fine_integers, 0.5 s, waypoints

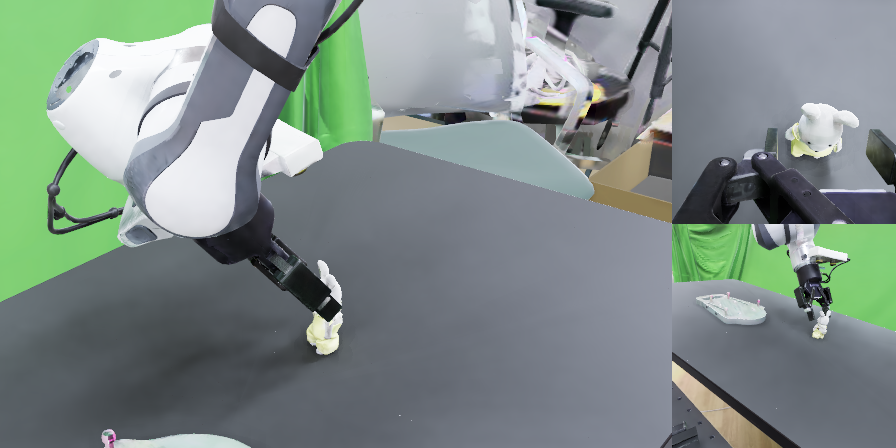R 560 -76 67, -19 -61 -77, -96 29 1, 65. Camera -41 546 566, 61 -66 -44, -74 -68 0
56043,-7628,6675,15132,-20294,5341,6549

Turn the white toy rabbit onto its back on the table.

56116,-8463,6090,14210,-19578,6065,6504
